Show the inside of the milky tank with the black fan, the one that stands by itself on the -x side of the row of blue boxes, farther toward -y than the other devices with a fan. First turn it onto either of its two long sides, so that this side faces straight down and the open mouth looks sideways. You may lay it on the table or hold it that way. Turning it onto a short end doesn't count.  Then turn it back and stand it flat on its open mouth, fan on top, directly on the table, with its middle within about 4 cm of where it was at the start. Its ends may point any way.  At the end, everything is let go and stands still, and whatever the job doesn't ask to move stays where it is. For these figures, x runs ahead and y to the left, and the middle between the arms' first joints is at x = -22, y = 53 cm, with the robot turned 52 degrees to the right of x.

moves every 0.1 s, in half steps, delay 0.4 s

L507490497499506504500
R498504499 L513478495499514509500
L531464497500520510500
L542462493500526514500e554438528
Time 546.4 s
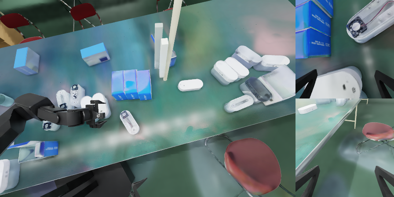C569 R498678197576538553556504417099e408687121 L432663291547582532502536407099e337636302

L555470485499528516500e569432527
L556474490503528517500
L560488484499526519500
L565496480496526519500e585450504
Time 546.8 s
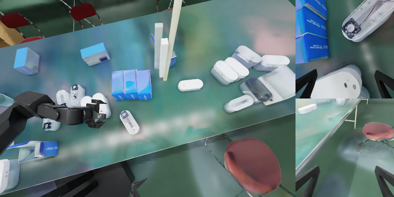C569 R498678197576538553556504417099e408687121 L434660289542587525488533406099e341632304

L567500481497526518500e587438502
L562502495503526519500
L558518487498526520500
L556522486497524518500
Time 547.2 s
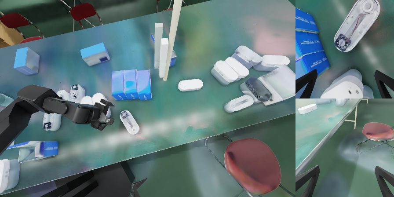C569 R498678197576538553556504417099e408687121 L444657285534593514464527411099e354622307

L535514495499512512500e553448491
L528512502500508510500e543438494
L520512507505516511500
L526518498500512510500
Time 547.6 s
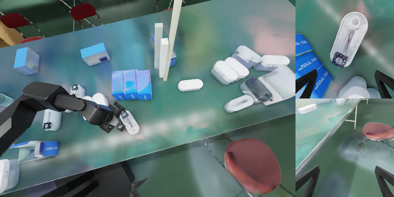C569 R498678197576538553556504417099e408687121 L455659280524597507442520421099e370614306

L522518489499512509500e543466484
L519510494500510507500e536456486
L510504510505506506500
L510508502499506504500
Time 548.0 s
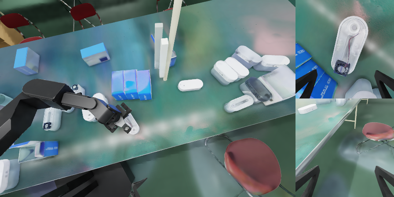C569 R498678197576538553556504417099e408687121 L460662280517598505433515427099e378606304

L508514496499508504500e525476488
L512512494499508504500e529470486
L509502501504506505500
L510496500
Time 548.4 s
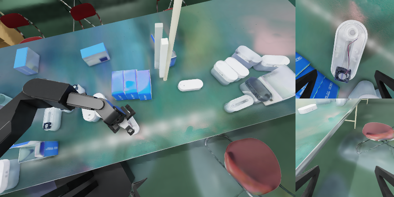C569 R498678197576538553556504417099e408687121 L462665279512599503428511432099e385602302

L506496499
L504496498
L504496498
L504496498
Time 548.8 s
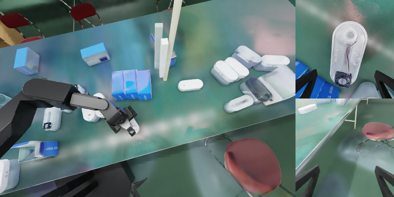C569 R498678197576538553556504417099e408687121 L463668279509600502425508434099e388599300

L504496498
L504496498
hold
hold
hold
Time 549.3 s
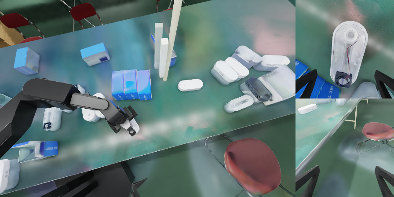C569 R498678197576538553556504417099e408687121 L463668279509600502425508435099e388599300

L501512498499508504500
L500522497499514509500
L503540500499516512500
L500550500500516514500e540506474
L500538507502506511500e531500480
L497534508503502507500
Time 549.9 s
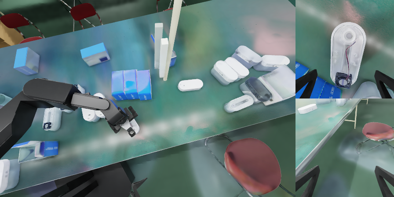C569 R498678197576538553556504417099e408687121 L463669278507600501421506438099e390599299

L498528506
L497534505
L494534498
L492532494
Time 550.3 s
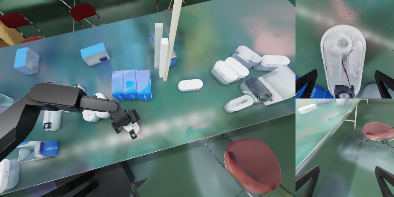C569 R498678197576538553556504417099e408687121 L464675277500600500416500446099e396600295

L492528497499500502494
L494528498499500502494
L492530497499498502491
L492530497500500503495
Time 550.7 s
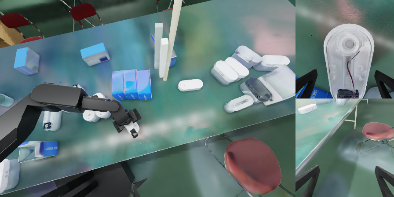C569 R498678197576538553556504417099e408687121 L465678278501600501416501446099e397601295

L493526495
L495518497499500502488
L492516497499500502494
L491516499500500503488
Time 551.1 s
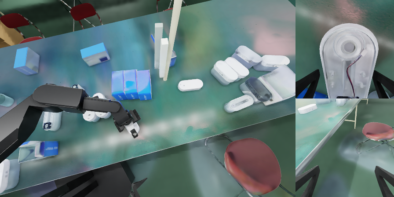C569 R498678197576538553556504417099e408687121 L465681279501600501416502446089e397602294

L491516499500500503488
L492514497499500502488
L492514497499500502488
L493510500499500502488
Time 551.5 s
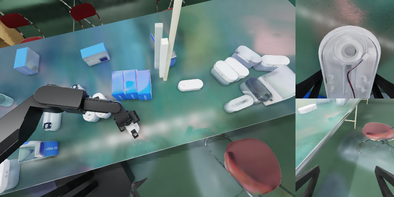C569 R498678197576538553556504417099e408687121 L465682278502600501416502446077e398603294

L494508498499500502488
L496508499499498502494
L496508499499500502494
L496506499499500502494
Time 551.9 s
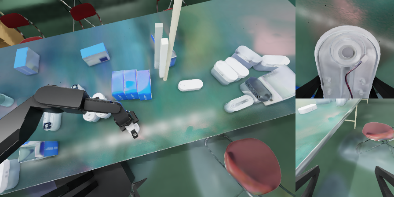C569 R498678197576538553556504417099e408687121 L465683278501600501416501446063e398604294

L496506499499498502504
L496508499
L496508499
L496508499
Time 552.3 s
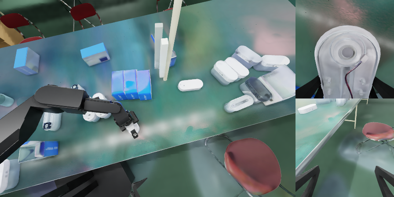C569 R498678197576538553556504417099e408687121 L465683278501600501416501446063e398604294

L496508499
L496508499
L496506499
L496492499500500500500
L496478499501500498500
L498460499510500482500
L502444501517502468500
L498436496517504465500
L505430489518506464500
L509426484519508462500
L506426487518506461500
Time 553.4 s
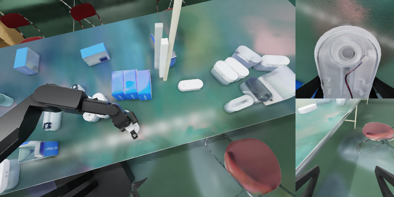C569 R498678197576538553556504417099e408687121 L464682279506600507417509445063e395603296

L504430491519506462500
L501438491518504464500
L500444486517504465500
L498446489517504465500
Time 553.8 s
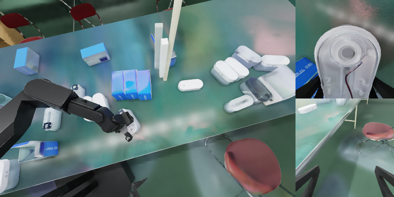C569 R498678197576538553556504417099e408687121 L464673280530593523422537449063e385602302

L495454489519504467500
L496456492519504467500
L494460491519504467500
L492464494517502468500
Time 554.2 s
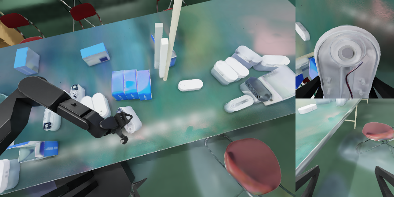C569 R498678197576538553556504417099e408687121 L466663280553577536435564458063e379602305

L489472495516502470500
L491474496519502469500
L491478496518500471500
L492480497518500471500
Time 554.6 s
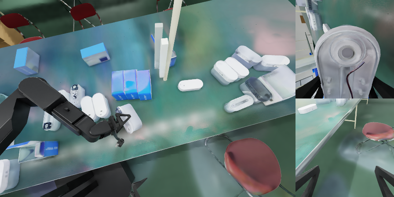C569 R498678197576538553556504417099e408687121 L467654280570554546454584471063e375606306

L494482498519500469500
L494486501518500471500e489540495
L495494504516500477500e492536494
L498494510511496481500
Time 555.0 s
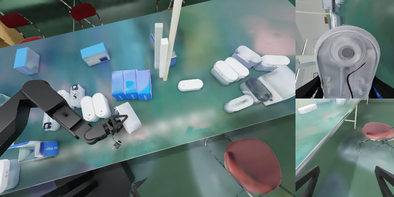C569 R498678197576538553556504417099e408687121 L467648279581528552477596485063e373612306

L504486512506496487500
L503492510
L504494505
L503490502
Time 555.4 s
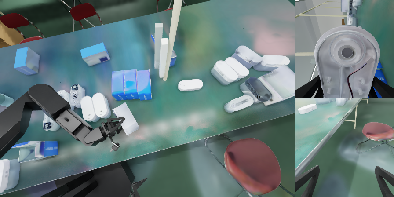C569 R498678197576538553556504417099e408687121 L466647278585505553496600498063e371619304

L503488502
L503488502
L504490501
L504492501
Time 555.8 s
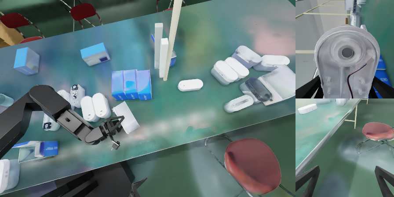C569 R498678197576538553556504417099e408687121 L466646279584501554499600499063e371620304

L503494500
L503494500
L502496501
L502496501
L502496501
L502496501
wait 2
L500500500496500509500
L500502500490500518500
L500494497485502521500
L497496493480504525500
L497498493482504526500
L496502499482500529500
L496504502482500529500
L499504502482502526500
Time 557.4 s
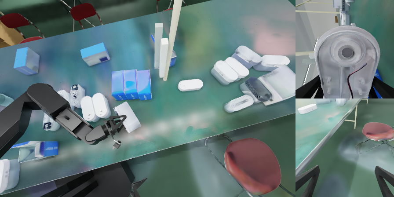C569 R498678197576538553556504417099e408687121 L466649279582520554483598489063e372616305

L498510506480500528500
L499514512482498529500
L505514511483498527500
L505516506482498529500
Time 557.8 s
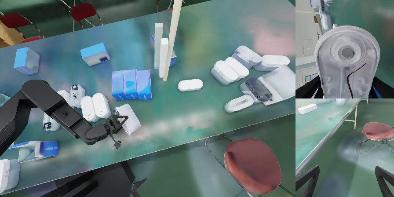C569 R498678197576538553556504417099e408687121 L466653278575547548461588475063e373610306

L507518505482498529500
L508518510482498529500
L506522512481498531500
L507524515482496529500
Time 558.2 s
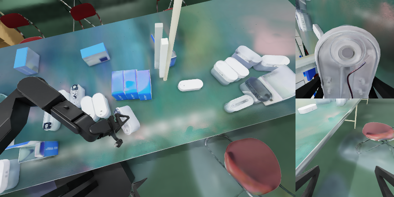C569 R498678197576538553556504417099e408687121 L464658278561570538441572462063e375605306

L505528513484496530500
L502532511483498532500
L502536514484498533500
L500540517483496535500
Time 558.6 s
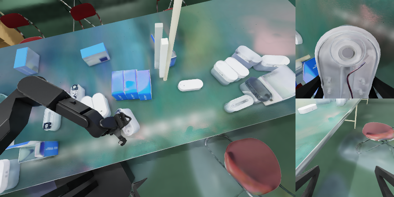C569 R498678197576538553556504417099e408687121 L464663277542587526426549454063e380601304

L500540517483494535500
L500540517486494534500
L501540520492496521500
L501538520499496509500
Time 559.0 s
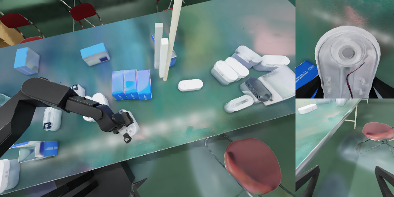C569 R498678197576538553556504417099e408687121 L464669276521597510417523449063e387600301

L491538513500496507500
L488538504499498509500
L488538496499500509500
L490530498498500506500
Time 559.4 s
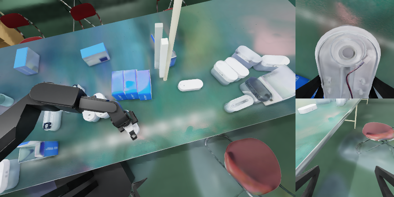C569 R498678197576538553556504417099e408687121 L466674277504600501415504447063e396601296

L490526500
L488530504
L487532498
L488530496
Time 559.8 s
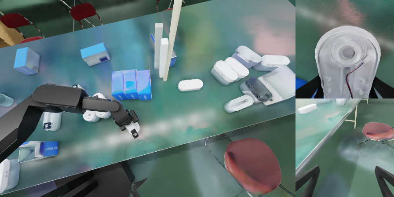C569 R498678197576538553556504417099e408687121 L466678278502600500416502446063e397602295

L490524498
L488518499
L488516499
L488516499
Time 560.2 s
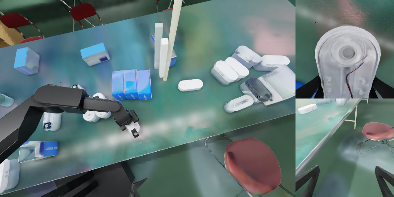C569 R498678197576538553556504417099e408687121 L466680279502600500416502446063e397603294

L488518499
L488518499
L490514500
L494506501
L497504500
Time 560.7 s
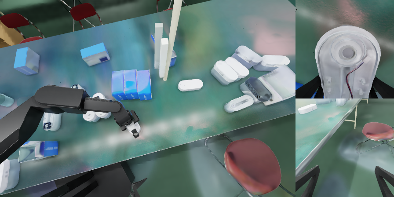C569 R498678197576538553556504417099e408687121 L466681278502600500416502446063e398604294

L497502500
hold
L497502500
L497502500
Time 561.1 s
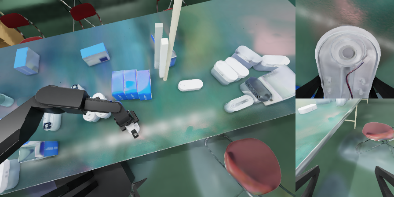C569 R498678197576538553556504417099e408687121 L465682278501600500416501446063e398605294

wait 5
L497502500500500500529
L498502499500500500529
L501500498500500500519
L504496498
L503496500
L503496500
L503496500
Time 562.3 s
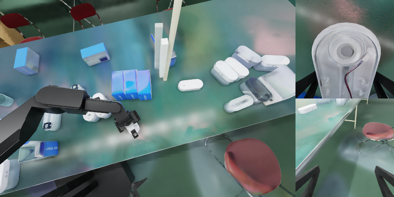C569 R498678197576538553556504417099e408687121 L464683278500600500416500446090e398605294

L503472500500500500509
L503446500500500500509
L506410499501502496505
L509378509502502494500
L509414511502500494500
L508464506502500494500e496468502
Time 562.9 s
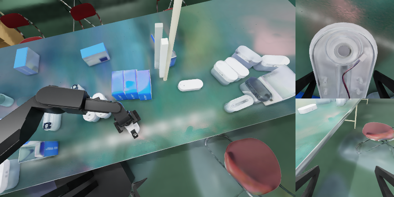C569 R498678197576538553556504417099e408687121 L463682277497600500416498446096e397604294

L498496499e500486500
L492500504
L500492503
L500492503
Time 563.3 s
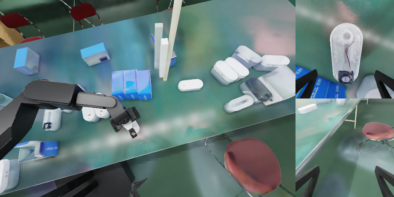C569 R498678197576538553556504417099e408687121 L465666278500600500416500446099e396595296

L500492503
L499494504
L498500503
hold
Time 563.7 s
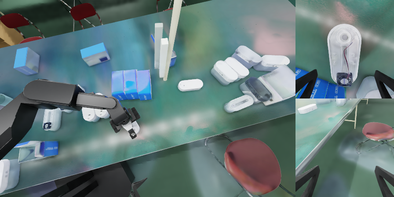C569 R498678197576538553556504417099e408687121 L464667277499600500416499446099e396594295

hold
hold
hold
hold
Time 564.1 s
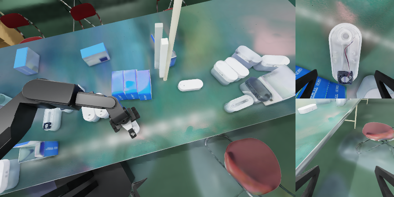C569 R498678197576538553556504417099e408687121 L464666278500600500416500446099e396594296

hold
hold
hold
hold
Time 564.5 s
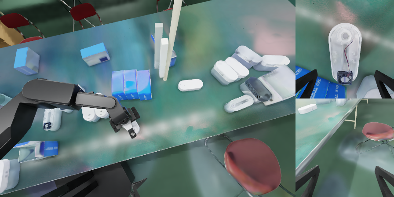C569 R498678197576538553556504417099e408687121 L464666278500600500416500446099e396594296

hold
hold
hold
hold
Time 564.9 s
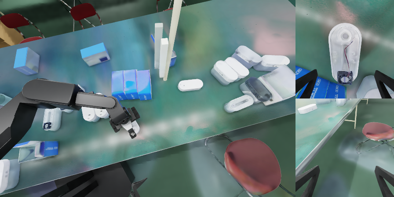C569 R498678197576538553556504417099e408687121 L464666278500600500416500446099e396594296

hold
hold
hold
hold
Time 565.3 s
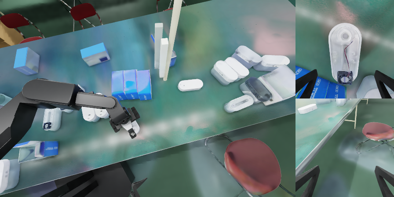C569 R498678197576538553556504417099e408687121 L464666278500600500416500446099e396594296

done
